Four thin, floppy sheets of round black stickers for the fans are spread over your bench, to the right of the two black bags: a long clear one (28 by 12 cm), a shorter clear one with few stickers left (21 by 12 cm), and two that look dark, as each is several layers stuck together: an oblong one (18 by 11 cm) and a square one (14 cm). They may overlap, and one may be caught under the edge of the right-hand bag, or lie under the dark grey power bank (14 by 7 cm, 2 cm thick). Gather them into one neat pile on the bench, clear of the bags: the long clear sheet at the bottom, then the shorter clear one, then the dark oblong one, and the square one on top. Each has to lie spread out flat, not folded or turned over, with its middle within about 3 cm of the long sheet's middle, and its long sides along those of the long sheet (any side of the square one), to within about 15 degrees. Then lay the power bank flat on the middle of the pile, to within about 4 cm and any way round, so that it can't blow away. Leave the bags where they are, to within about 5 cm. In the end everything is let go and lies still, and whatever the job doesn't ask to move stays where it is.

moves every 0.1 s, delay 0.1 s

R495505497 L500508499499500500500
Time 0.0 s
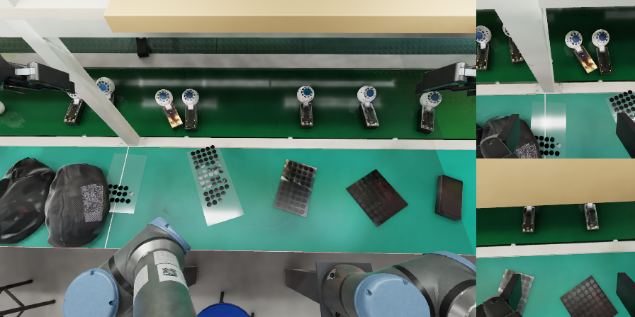C566 R591588322500588548600502496088 L408589327501589546600500498088

R490509493499499500500 L501517498497500500500
R475521483498497500500 L502539494494501500500
R465530476497496500500 L502554492492501500500
R453540471497495500460 L502571490489501500460
R450544472496495500460 L503574489488501501460
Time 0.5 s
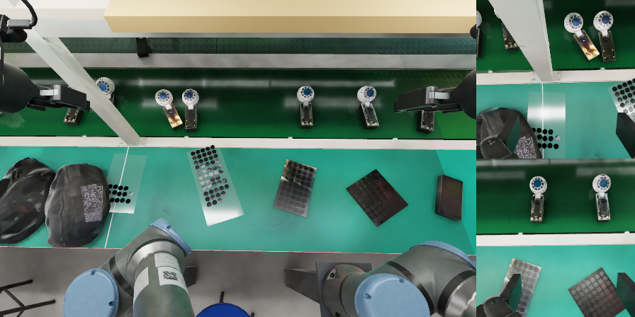C566 R580598315498589545600502500086 L408607324501593538600500497087

R446547476495494499460 L503578489488501501460
R445548480495494499463 L503578489488501501461
R444548486494494499479 L503578489488501500476
R444549490493495499488 L503578489488501500486
R443550497492495499500 L503578488488501500500
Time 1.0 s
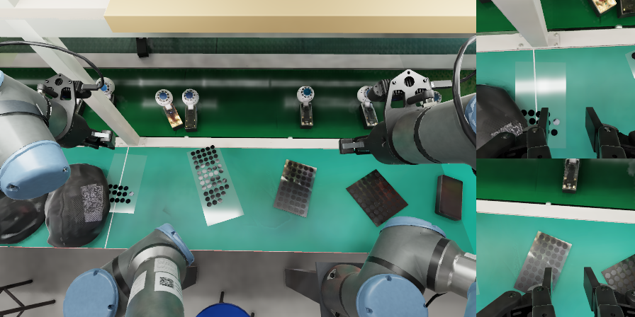C566 R557618307496593537600501508032 L410639320501598521600500495034

R443551501492494499500 L503578489488501501500
R443550506492494499500 L503574489488501501500
R444550509491494498500 L503569490489501501500
R444550512491494498500 L502550492492500500500
R445550513490494497500 L501534495495500500500
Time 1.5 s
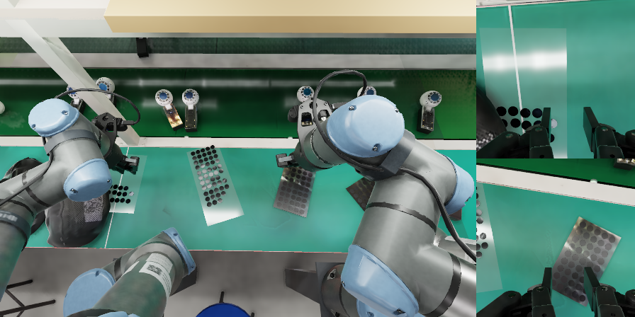C566 R531640309495597525599501517033 L411672315500600503600500494032

R445549513491494498500 L500514498
R444548514491494497500 L500507499
R444549514491494498500
R443549514491494497500
R448546512492494497500
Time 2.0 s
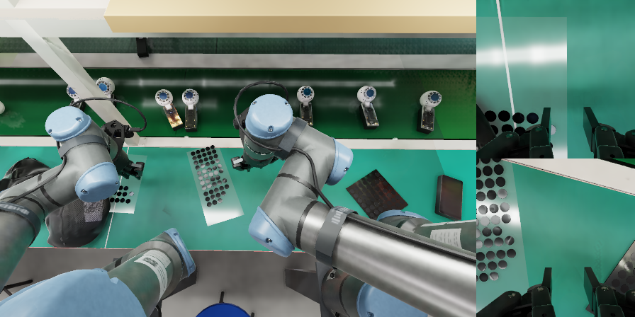C566 R506663315497599510597500526033 L411678314500600500600500494032

R452542511492494497500
R465530508494496498500
R476521506496498499500
R490508503
R495504501
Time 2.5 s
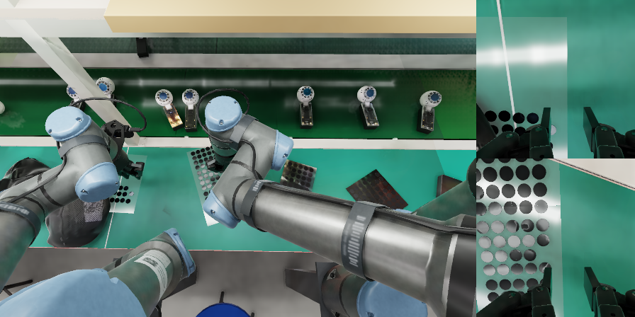C566 R489678319500600500595500532033 L411678314500600500600500494032

hold
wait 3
R499506498 L500506499
R498511496 L499513498
R499520496 L499522497500499500500
R499524497500499500500 L498527498
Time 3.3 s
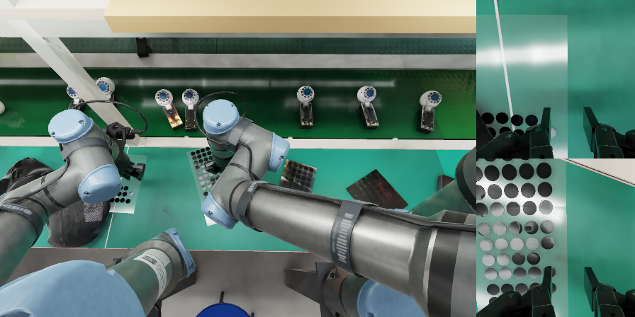C566 R488681318500600500595500532033 L411681314500600500600500494032

R500522498 L499523499
R500515499 L499516500
R500507500500500500468 L500507500500500500468
R500504500500500500468 L500504500500500500468
R501502500500500500470 L500501500500500500469
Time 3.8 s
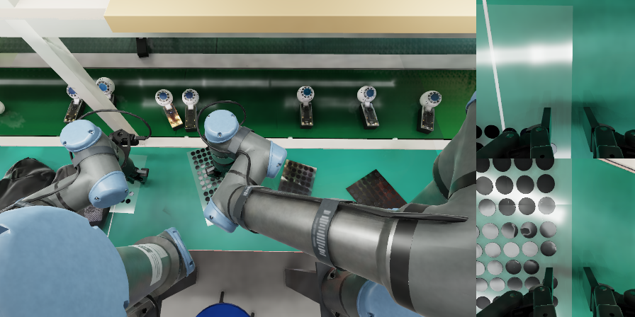C566 R488688318500600500594500533022 L411689313500600500600500495024

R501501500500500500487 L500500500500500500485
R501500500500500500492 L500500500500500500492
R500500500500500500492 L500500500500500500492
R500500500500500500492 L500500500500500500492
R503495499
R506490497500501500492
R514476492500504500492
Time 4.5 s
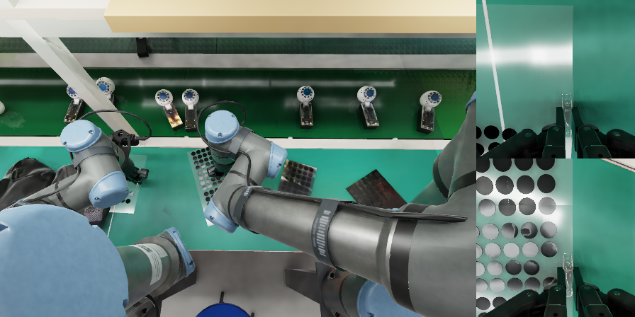C566 R489688317500600500594500533009 L411689313500600500600500495008

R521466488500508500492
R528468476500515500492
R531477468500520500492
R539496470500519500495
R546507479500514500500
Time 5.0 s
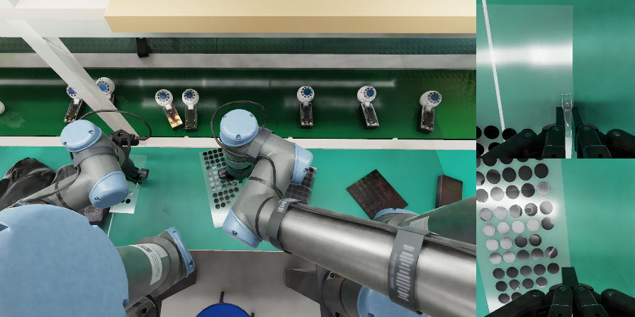C566 R500677308500600500599500514000 L411689313500600500600500495008

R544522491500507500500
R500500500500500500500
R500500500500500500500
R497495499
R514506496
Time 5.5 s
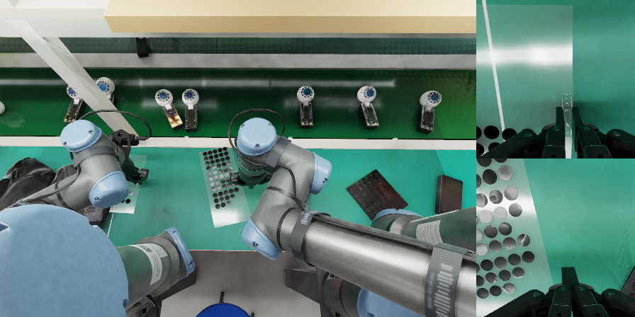C566 R509679305501600499600499506001 L411689313500600500600500495008

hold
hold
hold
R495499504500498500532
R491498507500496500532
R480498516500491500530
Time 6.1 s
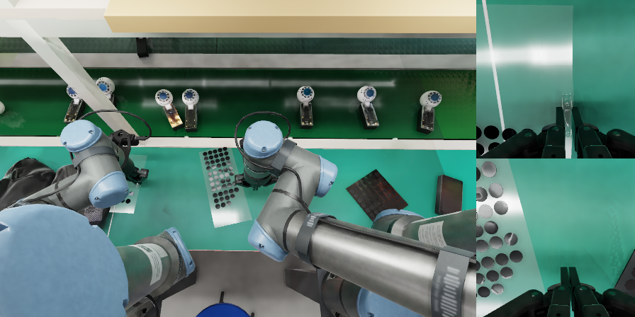C566 R509680305501600499600500506009 L411689313500600500600500495008

R472497522500488501517
R469503524500487501500
R473509521500489500500
R483519513501493500500
R491524508501496500500
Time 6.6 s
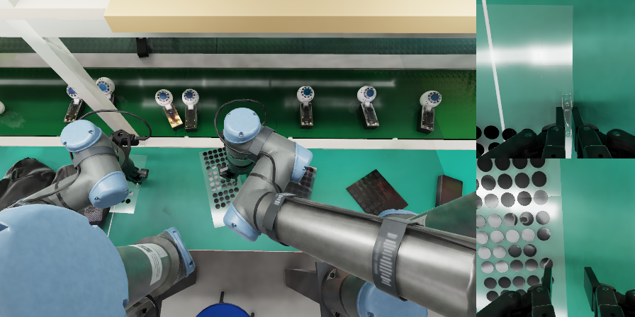C566 R498681314500600500597500523033 L411689313500600500600500495008

R499522502
R500516501
R501508500500500500468
R501505500500500500468
R501502500500500500470
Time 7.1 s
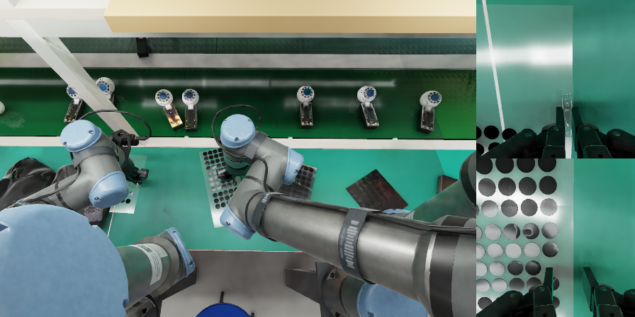C566 R497688315499600500597500525022 L411689313500600500600500495008

R501501500500500499486
R501501500500500499492
R501501500500500500492
R500501500500500500492
hold
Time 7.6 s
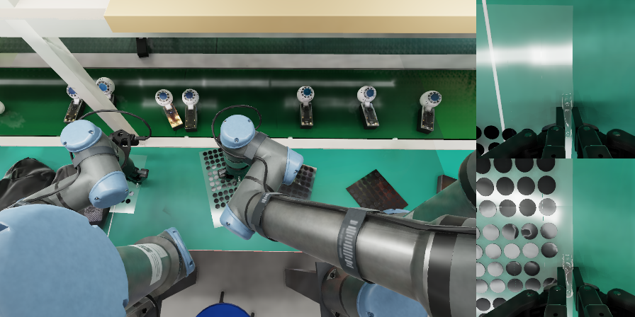C566 R497688315500600500597500525009 L411689313500600500600500495008

hold
hold
hold
R501495499
R503490498500501500492
R509476494500503500492
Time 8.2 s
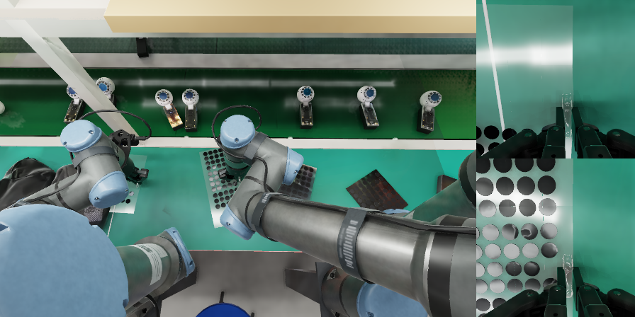C566 R497688315500600500597500525009 L411689313500600500600500495008

R513466491500505501492
R518467483500510501492
R520476477500513500492
R527495477500514500492
R532507482500511500492
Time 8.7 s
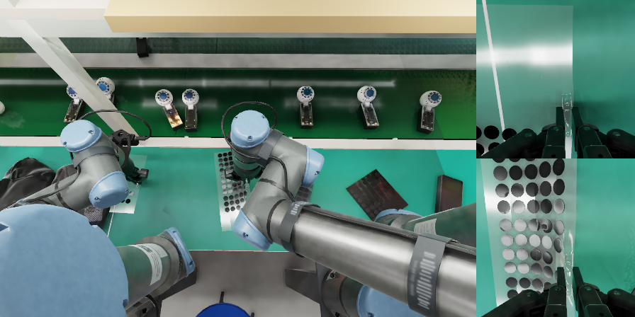C566 R505676307500600500600500510009 L411689313500600500600500495008

R532522491500506500492
R527527497
R516525500
R508519500
R501509500
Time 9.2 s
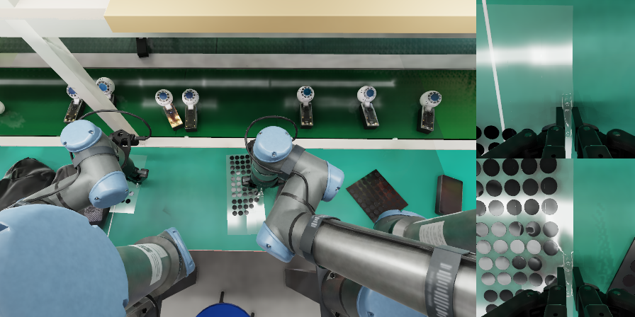C566 R515685305500600500600500505009 L411689313500600500600500495009

R501504500
hold
hold
hold
hold
hold
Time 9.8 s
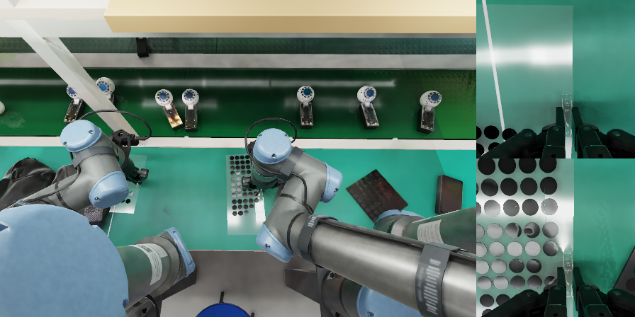C566 R515687305500600500600500505009 L411689313500600500600500495009

hold
hold
hold
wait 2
R500500500500500500519 L506498500
R500499500500500500519 L513496499
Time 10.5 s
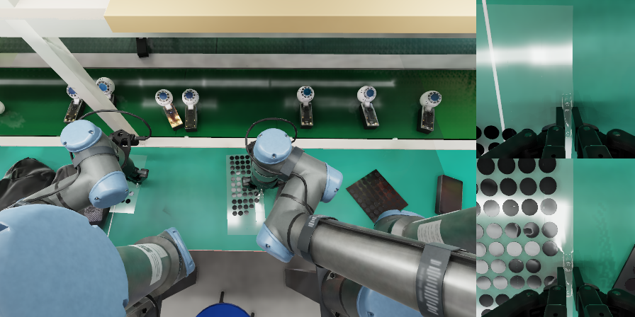C566 R515687305500600500600500505009 L411689313500600500600500495009

R500497500500500500519 L532490498
R499496500500500500507 L547486498
R503485500 L563478497500499500492
R507475499500499500500 L568472497
R529474496500495501505 L573473495500498500492
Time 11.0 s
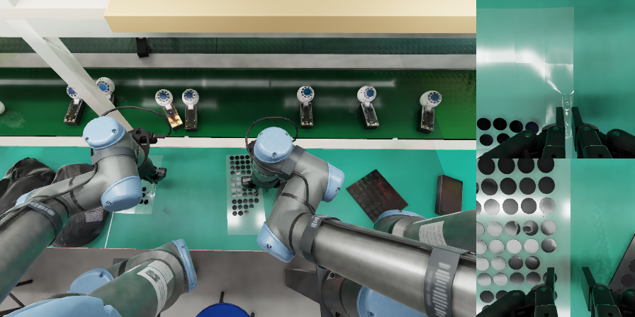C566 R516684305500600500600500505028 L429683312500600500600500495009

R547481492500491501505 L575478493500498500492
R566491489500489500505 L576488492500497500492
R569495488500488500500 L577494491500497500492
R573500488500488500500 L578499491500497500492
R573500488500488500500 L578499491500497500492
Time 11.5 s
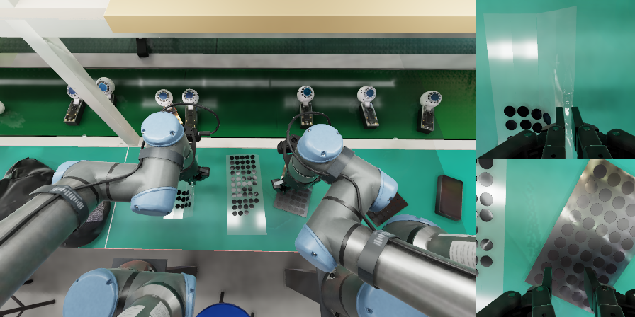C566 R541677300500600500598500519033 L463676308500600500600500499009

R573500488500488500500 L578500492500497500492
R573500488500488500500 L578501492500497500492
R574500488500487500500 L578506494
R573500487500488500500 L578510496501498500492
R569500488500488500500 L565520500
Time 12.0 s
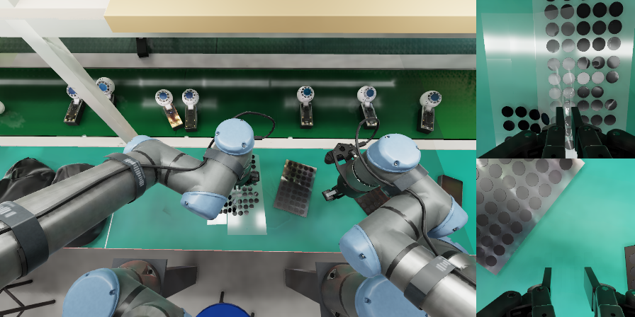C566 R578677294500600500592500540033 L502678304500600500600500504009

R563500489500490500500 L553526502
R545500492500492500500 L527525502
R530500495500495500500 L513520501
R512500499 L501510500
R505500500 L501505500
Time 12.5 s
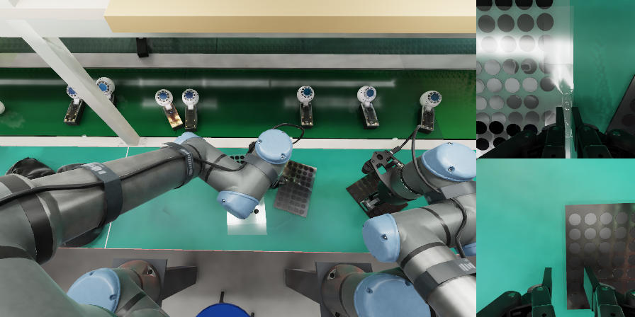C566 R596677291500600500587500550033 L516687305500600500600500504009

hold
hold
hold
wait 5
L500500500500500500519
L500499500500500500519
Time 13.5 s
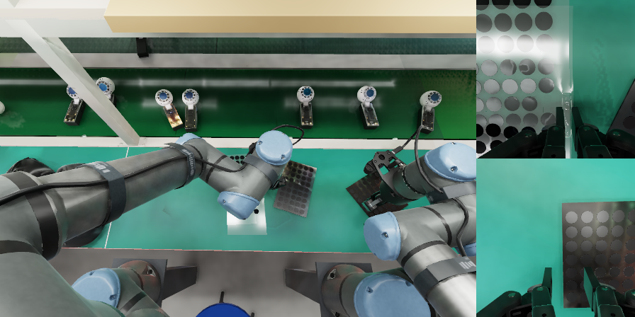C566 R597677291500600500587500550033 L516688305500600500600500505009

L500498500500500500519
L500497500500500500509
L501487501
L502478501500501500500
L515474507500510500505
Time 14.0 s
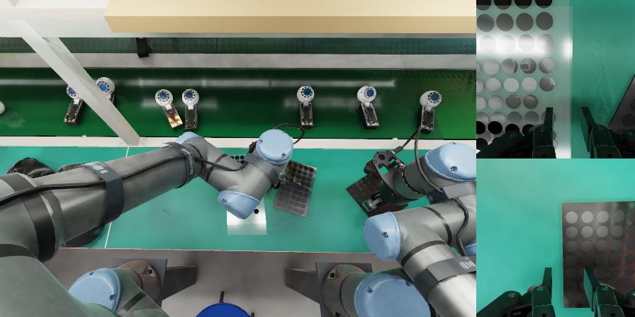C566 R597677291500600500587500550033 L516685305500600500600500504028

L528477512500518500505
L539486517500524500505
L539494517500524500500
L530500513500519500500
L520500508500513500500
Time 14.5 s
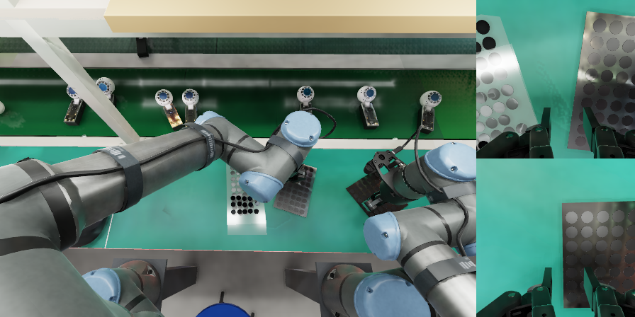C566 R597677291500600500587500550033 L529678310500600500597500476032

L508500503500506500500
L504500501
hold
hold
hold
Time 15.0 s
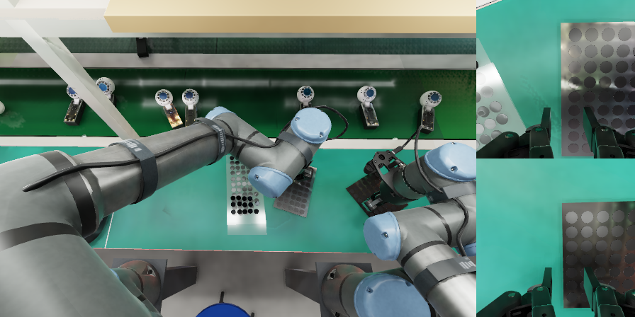C566 R597677291500600500587500550033 L533678312500600500595500468032

hold
R500507500 L500507501
R501514500 L500514501
R501525499 L500524501
R502529499 L500528502
R501525498 L500524502500499500500
R501517499 L500517501
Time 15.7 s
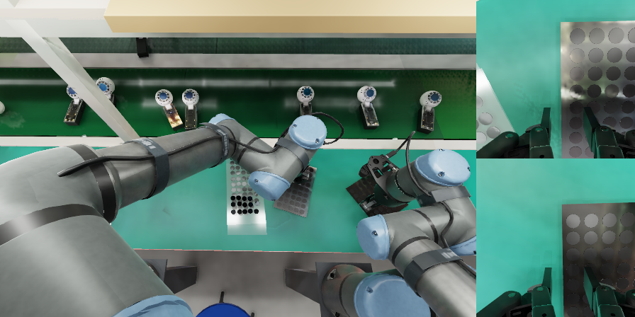C566 R597686291500600501587500550033 L533686312500600500595500468032

R501508499499499500468 L499508500500499500468
R501505499499499500468 L499505500499500500468
R501502499500499500470 L499501500499500500469
R500501499500500500486 L499501500500500500484
R500501499500500500492 L500500501500500500492
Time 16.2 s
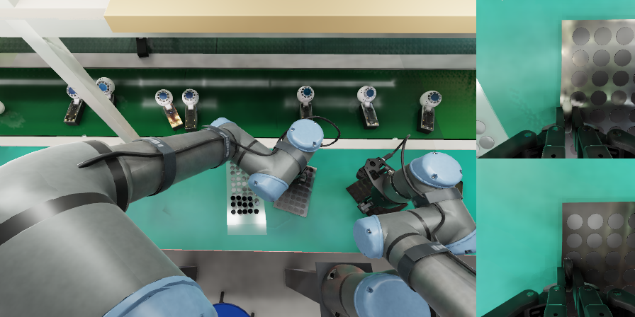C566 R597689291500600500586500551009 L533689312500600500595500468009

R500500499500500500492 L500500501500500500492
R500500500500500500492 L500499500500500500492
hold
hold
hold
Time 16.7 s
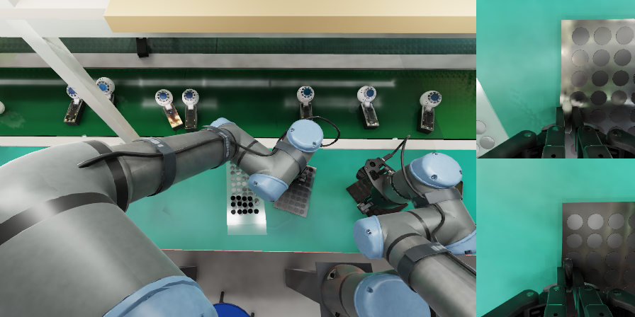C566 R597689291500600500586500551009 L533690312500600500595500468009

hold
L496495500500499500492
L491491499500498500492
L476479495500494500492
L464471491500491500492
L448472486500484500492
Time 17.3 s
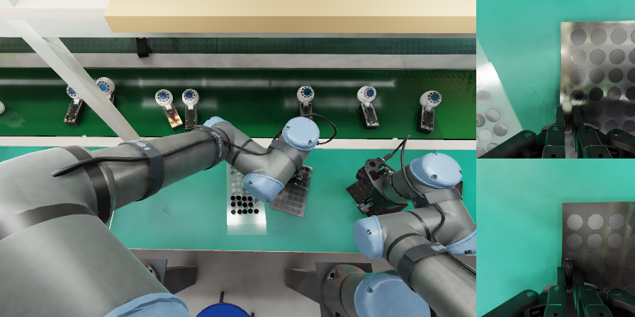C566 R597689291500600500586500551009 L528685311500600500596500472009

L439480482500478500492
L431495482500477500492
L429504484500480500492
L438516490500489500492
L448520494500495500492
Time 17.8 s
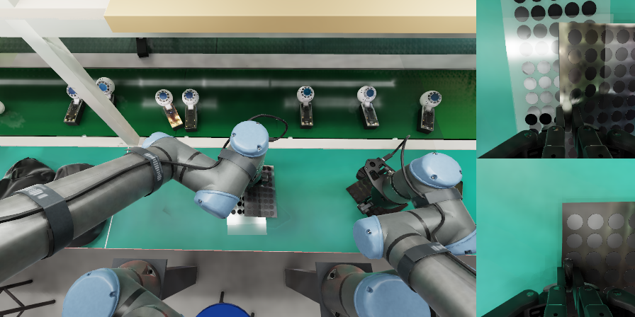C566 R597689291500600500586500551009 L500680305500600500600500502009

R496495500500501500492 L471521498
R493490501500502500492 L486518499
R480476502500505500492 L499511500
R470466504500507500492 L499505500
R450463507501510500492 L500500500499500500519
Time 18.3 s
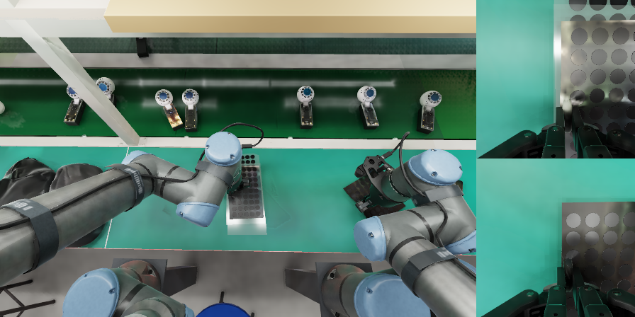C566 R593684291500600499588500547009 L489687304500600500600500504009

R439470508500511500492 L500499500499500500519
R428484510500511500492 L500497500500500500519
R426493511500510500492 L500495500500500500509
R424500511500510500492 L493483500
R424500511500510500492 L486473500
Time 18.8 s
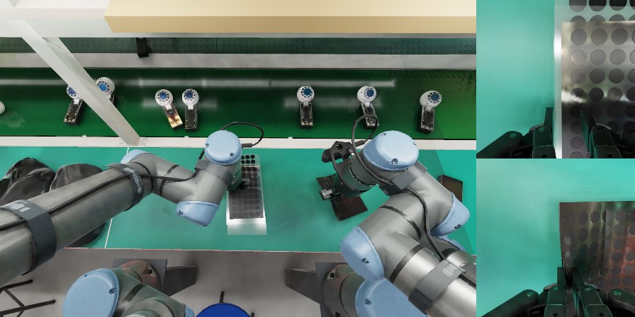C566 R564674295500600500595500532009 L489685304500600500600500504027

R425500511500511500492 L462471501500500500540
R424501511500510500492 L443477502500500500540
R425500511500510500492 L426486501500500500540
R425501511500510500492 L424489501500500500540
R425501510500510500492 L423491501500500500535
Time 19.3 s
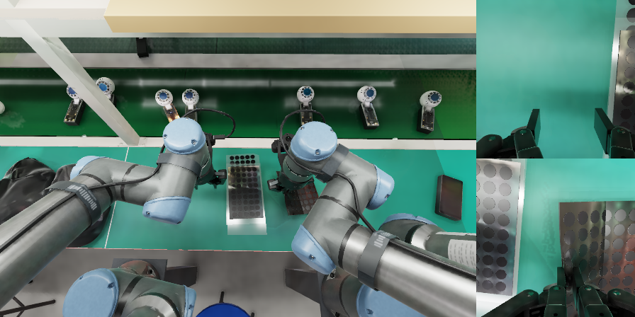C566 R530674301500600500599500517009 L467675305500600500600500504059

R424503509500510500492 L423491501500500500523
R424508506500507500492 L428491501500500500510
R425513503500505500492 L433492500
R438521500 L453494500
R450526499 L468497500
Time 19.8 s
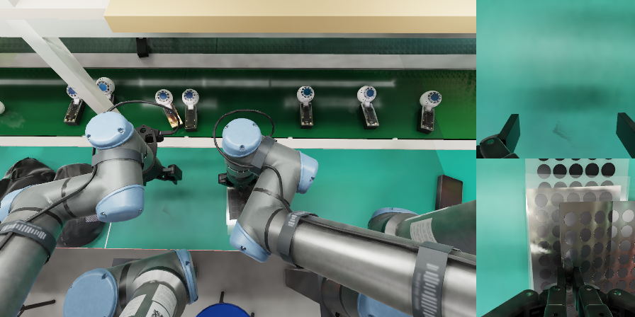C566 R492678304500600500600500504009 L432671306500600500600500505088

R474525499 L487500500
R488520500 L494500500
R500511500
R501506500
hold
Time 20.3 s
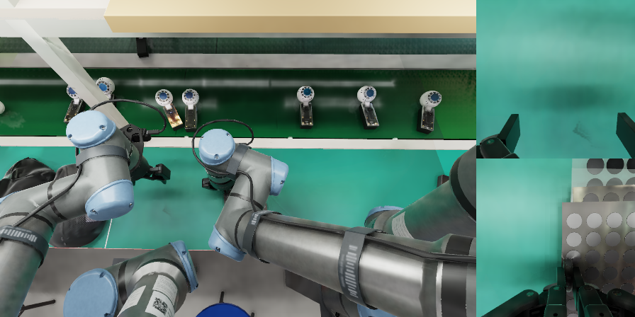C566 R486686304499600500600501504009 L429670306500600500600500505088

hold
hold
hold
hold
hold
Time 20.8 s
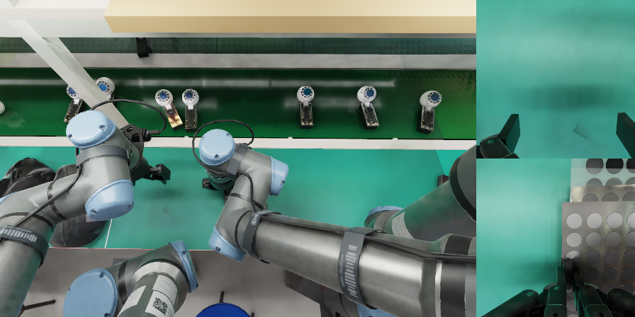C566 R486686304500600500600500504009 L429670306500600500600500505088

hold
hold
hold
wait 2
R500499500500500500518
R500498500500500500519
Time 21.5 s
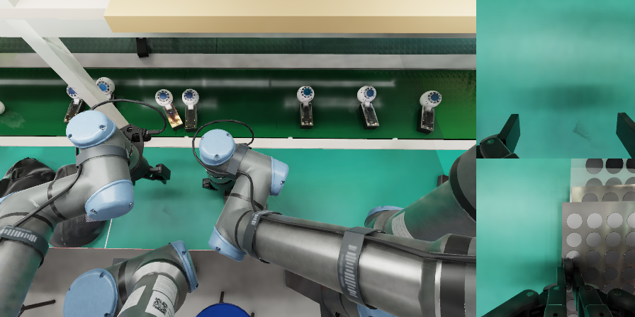C566 R486686304500600500600500504009 L429670306500600500600500505088

R500496500500500500518
R499493500501500500507
R506483500
R513474500500501500500
R537475499500503500540
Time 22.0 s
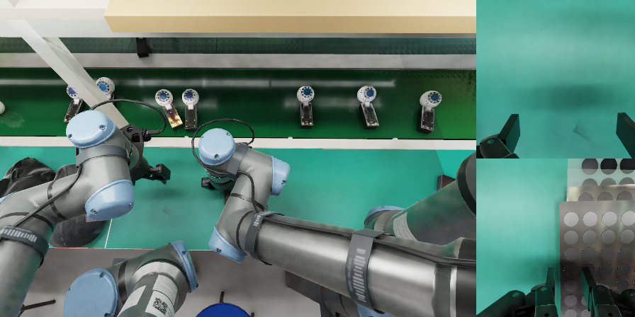C566 R487683304500600500600500504027 L429670306500600500600500505088

R556483499500504500540
R572493498500505501540
R574496499500505501540
R576499498500506501533
R575498498500505500520
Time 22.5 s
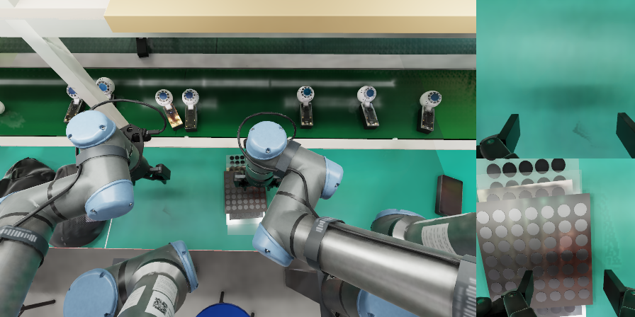C566 R514677303500600500600500497074 L429670306500600500600500505088

R576498498500505500507
R576498498500505500500
R576498498500506500500
R576499498500506500500
R576499498500505500500
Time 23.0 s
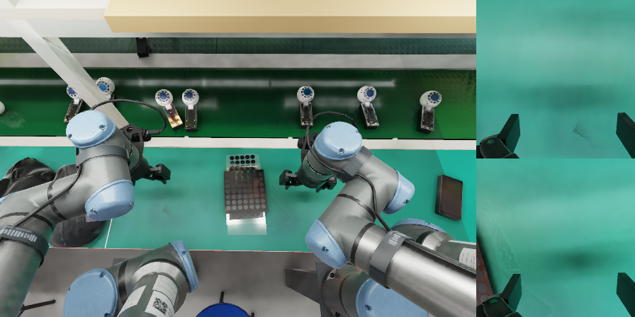C566 R552677302500600500599500487088 L429670306500600500600500505088

R576499498500505500500
R575498498500505500500
R576499498500506500500
R576499498500505500500
R576499498500505501500
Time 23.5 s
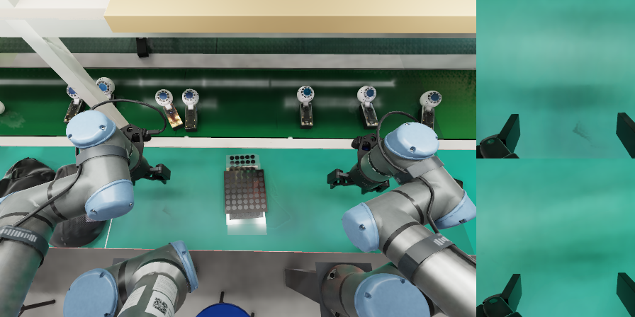C566 R584676301500600500598500480088 L429670306500600500600500505088

R575498499500505501500
R576499499501506500500
R576499499501505500500
R577499499500505500500
R576498499500505500500
